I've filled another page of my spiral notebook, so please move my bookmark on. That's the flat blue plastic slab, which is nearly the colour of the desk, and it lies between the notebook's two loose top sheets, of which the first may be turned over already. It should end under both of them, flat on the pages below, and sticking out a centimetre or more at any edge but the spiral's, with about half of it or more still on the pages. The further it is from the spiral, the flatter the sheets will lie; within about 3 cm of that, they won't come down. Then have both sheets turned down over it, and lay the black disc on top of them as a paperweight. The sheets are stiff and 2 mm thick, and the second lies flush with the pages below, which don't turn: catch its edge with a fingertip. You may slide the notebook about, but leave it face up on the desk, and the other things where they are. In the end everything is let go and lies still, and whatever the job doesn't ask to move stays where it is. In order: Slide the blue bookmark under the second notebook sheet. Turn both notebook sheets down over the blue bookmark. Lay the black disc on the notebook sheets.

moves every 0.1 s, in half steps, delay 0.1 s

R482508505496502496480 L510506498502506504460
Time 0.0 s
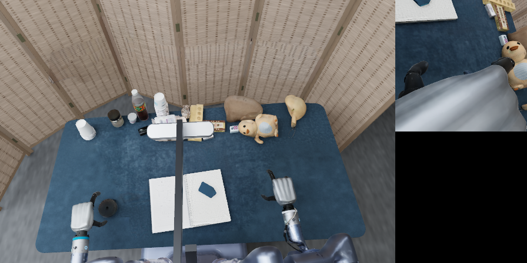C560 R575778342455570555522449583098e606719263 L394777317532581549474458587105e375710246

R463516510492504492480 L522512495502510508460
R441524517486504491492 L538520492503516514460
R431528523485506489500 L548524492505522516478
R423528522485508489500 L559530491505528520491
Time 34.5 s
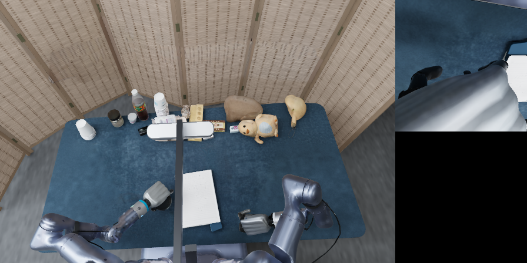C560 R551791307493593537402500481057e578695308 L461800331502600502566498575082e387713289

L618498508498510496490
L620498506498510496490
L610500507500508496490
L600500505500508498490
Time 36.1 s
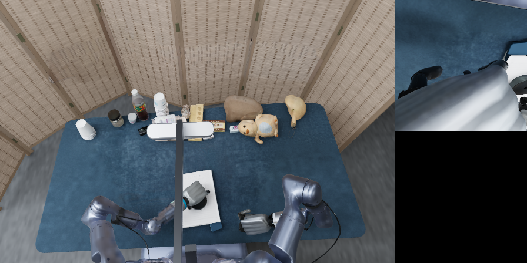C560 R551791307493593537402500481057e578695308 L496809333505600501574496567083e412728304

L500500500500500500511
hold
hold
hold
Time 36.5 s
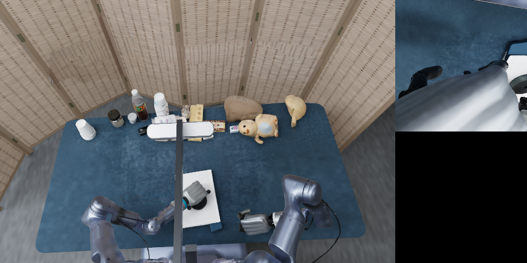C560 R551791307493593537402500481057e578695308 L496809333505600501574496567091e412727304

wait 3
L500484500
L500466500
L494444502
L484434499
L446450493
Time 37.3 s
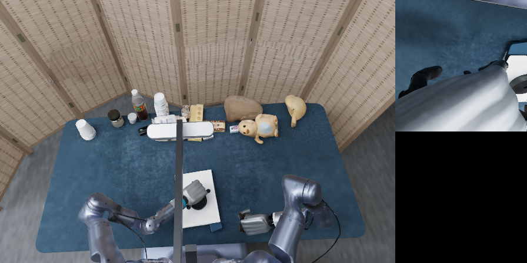C560 R551791307493593537402500481057e578695308 L495801332505600501574496567091e409723305

L413470486
L389490481
L393490477
L391492477
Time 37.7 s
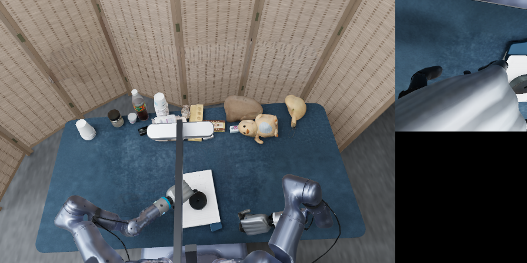C560 R551791307493593537402500481057e578695308 L476794329506600501573495568091e394712297

L393492477
L401494479
L411494482
L431496485
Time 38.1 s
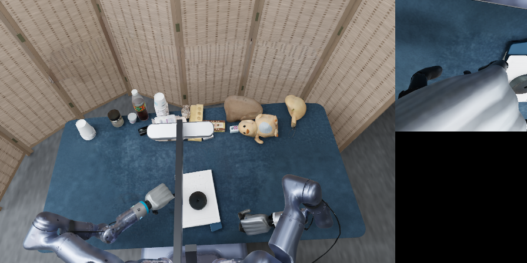C560 R551791307493593537402500481057e578695308 L456793324506600500573495568091e382703284

L445498487
L472498495
L488498501
hold
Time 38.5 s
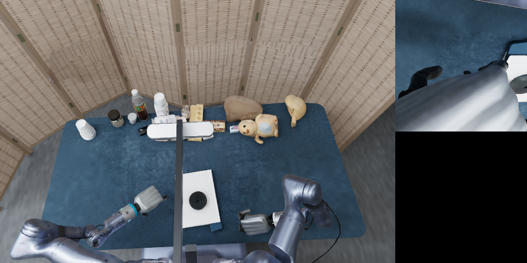C560 R551791307493593537402500481057e578695308 L449792323505600501574496567091e379699279

hold
hold
hold
hold
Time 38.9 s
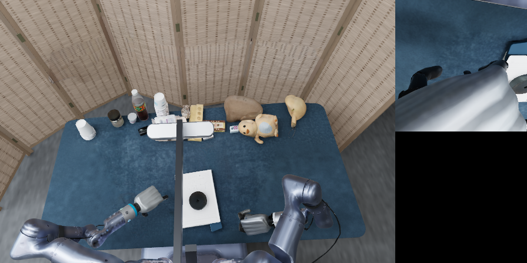C560 R551791307493593537402500481057e578695308 L449792323505600501574496567091e379699279

hold
hold
hold
hold
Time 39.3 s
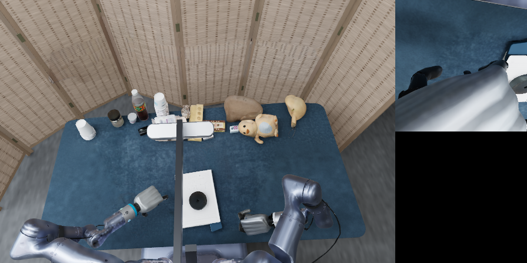C560 R551791307493593537402500481058e578695308 L449792323505600501574496567091e379699279

hold
hold
hold
hold
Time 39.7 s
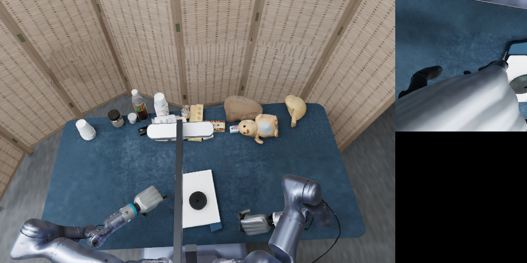C560 R551791307493593537402500481058e578695308 L449792323505600501574496567091e379699279

done
